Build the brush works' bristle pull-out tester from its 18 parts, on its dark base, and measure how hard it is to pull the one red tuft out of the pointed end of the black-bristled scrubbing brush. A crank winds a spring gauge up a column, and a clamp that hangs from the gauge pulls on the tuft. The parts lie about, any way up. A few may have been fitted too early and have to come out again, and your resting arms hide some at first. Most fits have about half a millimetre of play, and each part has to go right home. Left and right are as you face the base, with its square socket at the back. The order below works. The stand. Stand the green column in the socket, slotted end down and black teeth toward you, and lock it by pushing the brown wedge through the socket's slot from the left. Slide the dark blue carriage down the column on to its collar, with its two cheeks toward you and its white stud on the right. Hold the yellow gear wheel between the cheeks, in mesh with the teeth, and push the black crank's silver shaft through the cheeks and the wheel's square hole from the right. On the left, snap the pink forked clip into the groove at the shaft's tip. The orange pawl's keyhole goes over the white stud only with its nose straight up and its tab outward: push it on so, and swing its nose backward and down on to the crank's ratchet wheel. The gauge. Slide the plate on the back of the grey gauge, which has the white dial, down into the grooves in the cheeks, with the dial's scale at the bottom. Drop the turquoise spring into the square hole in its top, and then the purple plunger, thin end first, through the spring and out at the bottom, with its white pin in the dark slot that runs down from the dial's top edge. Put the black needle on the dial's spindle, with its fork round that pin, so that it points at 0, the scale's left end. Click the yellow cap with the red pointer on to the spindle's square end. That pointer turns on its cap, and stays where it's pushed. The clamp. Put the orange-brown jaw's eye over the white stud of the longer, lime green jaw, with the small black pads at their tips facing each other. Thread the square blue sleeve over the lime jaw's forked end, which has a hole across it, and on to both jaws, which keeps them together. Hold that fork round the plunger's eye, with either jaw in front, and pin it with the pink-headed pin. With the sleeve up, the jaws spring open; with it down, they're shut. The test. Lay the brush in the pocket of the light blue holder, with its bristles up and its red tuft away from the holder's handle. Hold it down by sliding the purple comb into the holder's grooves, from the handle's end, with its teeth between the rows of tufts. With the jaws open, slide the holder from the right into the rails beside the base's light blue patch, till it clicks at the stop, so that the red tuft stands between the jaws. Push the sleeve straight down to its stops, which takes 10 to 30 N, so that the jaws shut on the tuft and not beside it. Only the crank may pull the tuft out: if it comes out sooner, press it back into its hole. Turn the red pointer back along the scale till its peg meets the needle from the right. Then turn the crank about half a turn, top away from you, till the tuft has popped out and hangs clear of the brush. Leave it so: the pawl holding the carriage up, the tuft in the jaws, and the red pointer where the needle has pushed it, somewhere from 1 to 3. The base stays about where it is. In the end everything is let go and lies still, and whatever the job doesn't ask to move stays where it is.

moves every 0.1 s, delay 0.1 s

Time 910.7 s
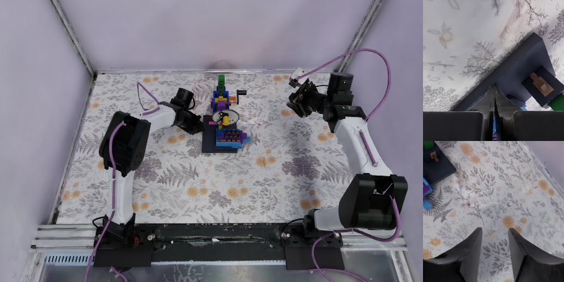C559 R564681404442543569559465572033 L488736408529587539552452570000

R474495523526476497500 L487544477489501511500
R474496519526476497500 L487544477489501511500
R474496516526476497500 L487544477489501511500
R474497514526476497500 L487544477489501511500
R474498510526477496500 L487544477489501511500
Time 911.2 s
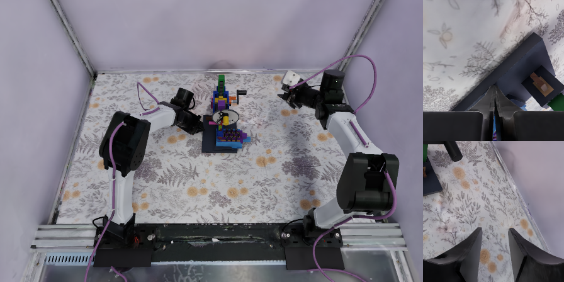C559 R557682414428529563541444572033 L488736408529587539552452570000

R474499507526477496500 L487544477489501511500
R474500503526477496500 L487544477489501511500
R474501500526477497500 L487544477489501511500
R475503497526478497500 L487544477489501511500
R475504494526478497500 L487544477489501511500
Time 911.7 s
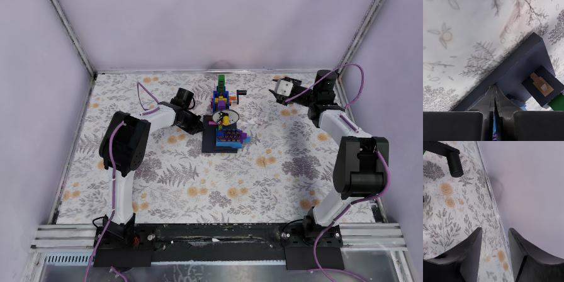C559 R549683419416517552523425562033 L488736408529587539552452570000

R476503491526478497500 L487544477489501511500
R477504489526478497500 L487544477489501511500
R478506485526479497500 L487544477489501511500
R478508482526479497500 L487544477489501511500
R479509479525479497500 L487544477489501511500
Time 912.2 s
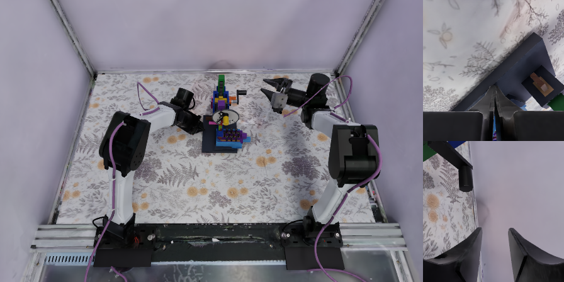C559 R543685420407508537509410542033 L488736408529587539552452570000

R481508479523480498500 L487544477489501511500
R485507479519483498500 L487544477489501511500
R488507480515486499500 L487544477489501511500
R490508480512488499500 L487544477489501511500
R490509481510488499500 L487544477489501511500
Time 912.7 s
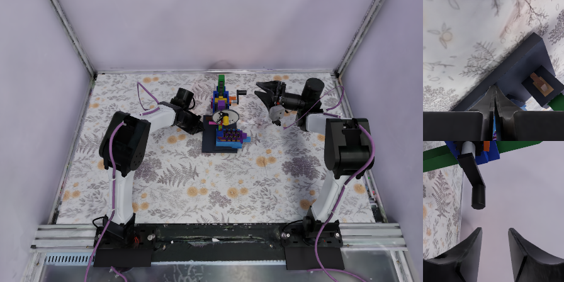C559 R537687417403503522502402520033 L488736408529587539552452570000

R491512481508489499500 L487544477489501511500
R492512481507489499500 L487544477489501511500
R493511483506491499500 L487544477489501511500
R495510485503493499500 L487544477489501511500
R497510487501495500500 L487544477489501511500
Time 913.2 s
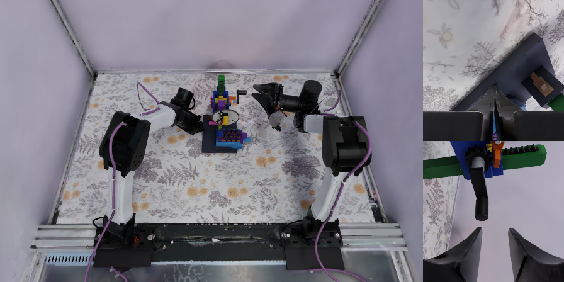C559 R535688414401502514500400509033 L488736408529587539552452570000

R498510489499496500500 L487544477489501511500
R499511489498496500500 L487544477489501511500
R499511490496496500500 L487544477489501511500
R499510491497497500500 L487544477489501511500
R500506495 L487544477489501511500
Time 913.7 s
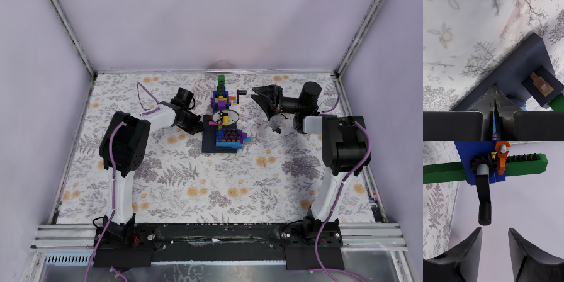C559 R535689412401501511499400507033 L488736408529587539552452570000

R500504497 L487544477489501511500
L487544477489501511500
L487544477489501511500
L487544477489501511500
R498501498502498500500 L487544477489501511500
R497502495504496500500 L487544477489501511500
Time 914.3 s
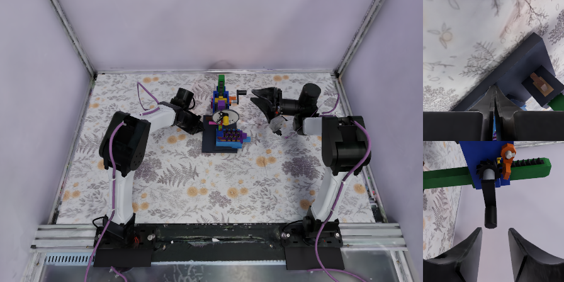C559 R534690411400502509499400508033 L488736408529587539552452570000

R495503493505494500500 L487544477489501511500
R494503492506494500500 L487544477489501511500
R494502491506494500500 L487544477489501511500
R493501491505494500500 L487544477489501511500
R494500492504495500500 L487544477489501511500
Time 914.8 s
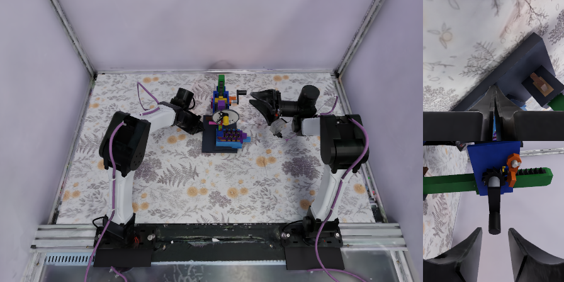C559 R533692409400501504499400504033 L488736408529587539552452570000

R495499495503496500500 L487544477489501511500
R497499497502498500500 L487544477489501511500
R498499498 L487544477489501511500
L487544477489501511500
L487544477489501511500
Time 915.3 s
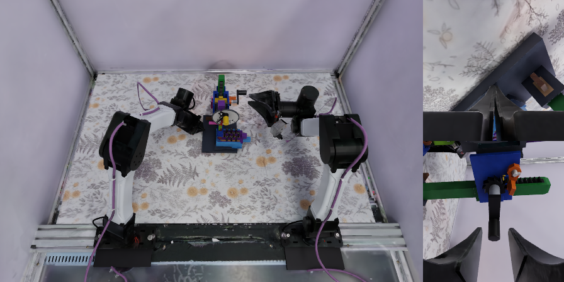C559 R532692407400501500499400502033 L488736408529587539552452570000

L487544477489501511500
L487544477489501511500
L487544477489501511500
L487544477489501511500
L487544477489501511500
R490500501498500500500 L487544477489501511500
R482500501497499500500 L487544477489501511500
R476500501496499500500 L487544477489501511500
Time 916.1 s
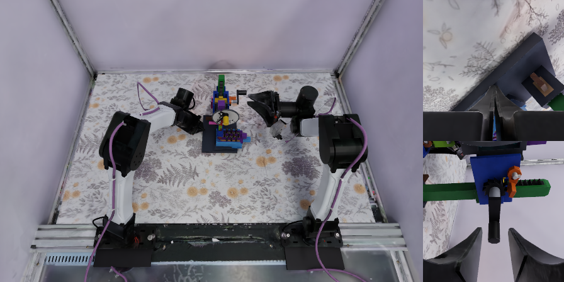C559 R531692406400501498499400501033 L488736408529587539552452570000

R479500504495500500500 L487544477489501511500
R485500509495503500500 L487544477489501511500
R490500512495504500500 L487544477489501511500
R492499513496504500500 L487544477489501511500
R492498512496504500500 L487544477489501511500
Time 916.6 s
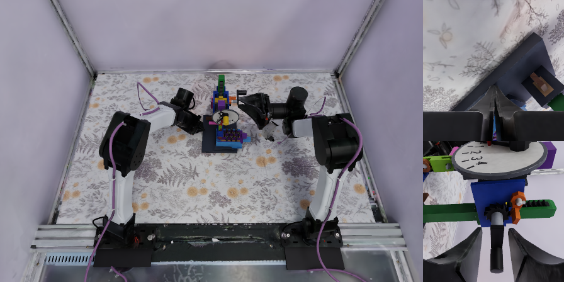C559 R523693404400501494499400503033 L488736408529587539552452570000

R492497512497504500500 L487544477489501511500
R492496512497504500500 L487544477489501511500
R494496512497504500500 L487544477489501511500
R496496512497504500500 L487544477489501511500
R498496512498504500500 L487544477489501511500
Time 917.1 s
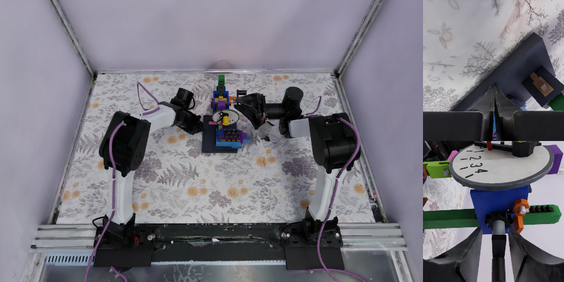C559 R520693404400501495499400504033 L488736408529587539552452570000

R499496512498503500500 L487544477489501511500
R500496511498503500500 L487544477489501511500
R500496511498503500500 L487544477489501511500
R500496510498503500500 L487544477489501511500
R500496510498503500500 L487544477489501511500
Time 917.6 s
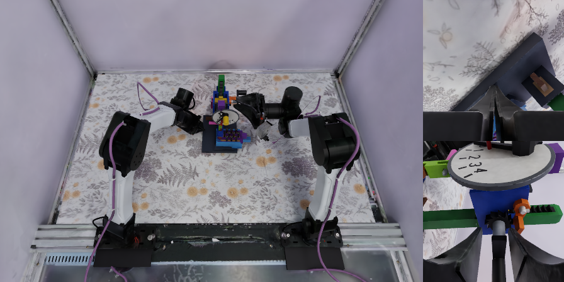C559 R519693405400501496499400505033 L488736408529587539552452570000

R500497509 L487544477489501511500
R500499506 L487544477489501511500
R500501503 L487544477489501511500
L487544477489501511500
L487544477489501511500
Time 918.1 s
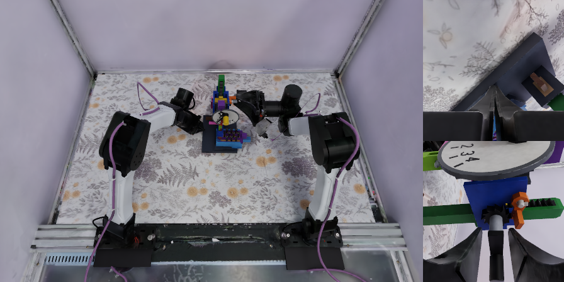C559 R519692407400501498499400506033 L488736408529587539552452570000

L487544477489501511500
L487544477489501511500
L487544477489501511500
R500499499501499500474 L487544477489501511500
R500499499501499500474 L487544477489501511500
R500499499501499500482 L487544477489501511500
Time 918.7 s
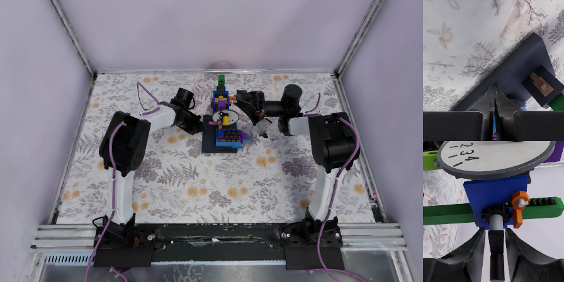C559 R519692407400501498499400507021 L488736408529587539552452570000

R500500499500499500492 L487544477489501511500
R500500499500500500492 L487544477489501511500
R500500499500500500492 L487544477489501511500
L487544477489501511500
L487544477489501511500
L487544477489501511500
L487544477489501511500
L487544477489501511500
L487544477489501511500
L487544477489501511500
L487544477489501511500
R500498499493500500490 L487544477489501511500
R500497500485500500490 L487544477489501511500
R500496500478500500490 L487544477489501511500
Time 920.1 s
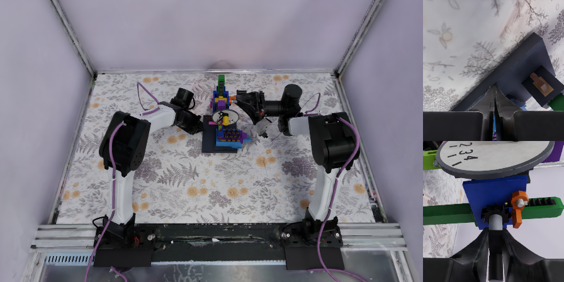C559 R519692407400501498499400508016 L488736408529587539552452570000

R500495500472500500490 L487544477489501511500
R500494499468500500490 L487544477489501511500
R500494499466500501490 L487544477489501511500
R501494498466500501490 L487544477489501511500
R501494498465500500490 L487544477489501511500
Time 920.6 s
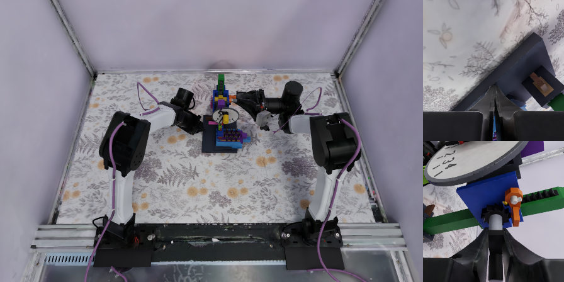C559 R519691407400500498499406533016 L488736408529587539552452570000

R501494498465500500490 L487544477489501511500
R501494498465500500490 L487544477489501511500
R501494498464501500490 L487544477489501511500
R501495498465501500490 L487544477489501511500
R501494498465501500490 L487544477489501511500
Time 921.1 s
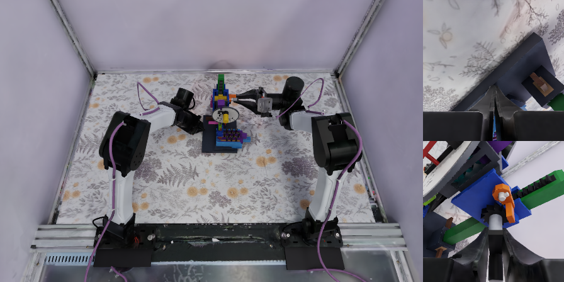C559 R519689407400500498499422563016 L488736408529587539552452570000

R501494498465501500490 L487544477489501511500
R501494498464501500490 L487544477489501511500
R501495498464501500490 L487544477489501511500
R501495498464501500490 L487544477489501511500
R502495499465501500490 L487544477489501511500
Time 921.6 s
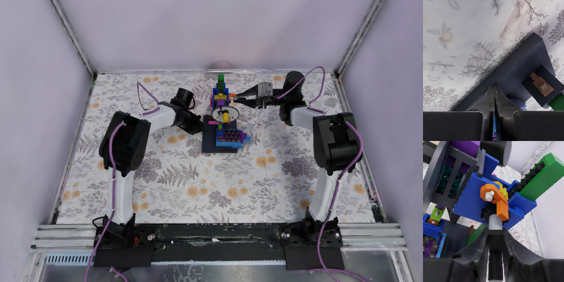C559 R519687407400499498499448586016 L488736408529587539552452570000

R501495499466500500490 L487544477489501511500
R501495499466500500490 L487544477489501511500
R501495500467500501490 L487544477489501511500
R501495500467500501490 L487544477489501511500
R501495500468500501490 L487544477489501511500
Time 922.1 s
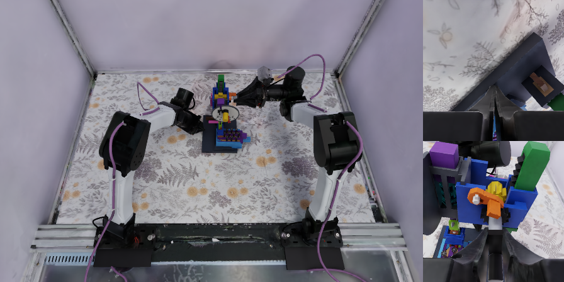C559 R519685407400499499499483599016 L488736408529587539552452570000

R501495500468500500490 L487544477489501511500
R501495500469500500490 L487544477489501511500
R502495500468500500490 L487544477489501511500
R502495500468500501490 L487544477489501511500
R501496500468500501490 L487544477489501511500
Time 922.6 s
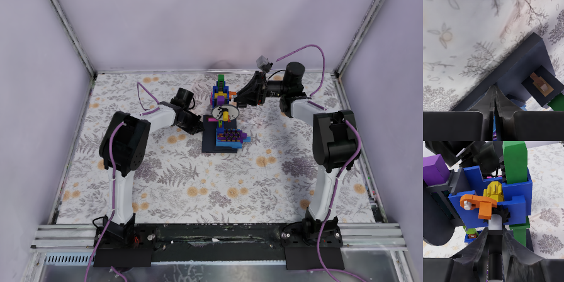C559 R519684408400499500500518598016 L488736408529587539552452570000

R501495500469500501490 L487544477489501511500
R501495501469500500490 L487544477489501511500
R502495501469500500490 L487544477489501511500
R501495501469500500490 L487544477489501511500
R502496500469500501490 L487544477489501511500
